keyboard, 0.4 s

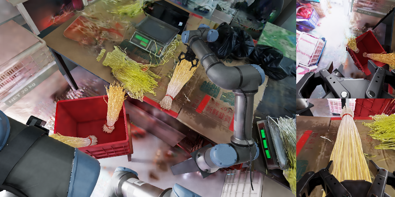R 364 955 775, -31 74 -59, -88 0 47, 88. L -280 474 82, -33 94 12, 32 -1 95, 88. Camera 1060, 8 88 46, 100 -9 0

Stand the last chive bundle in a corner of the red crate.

R> a13 f29 s33 k1
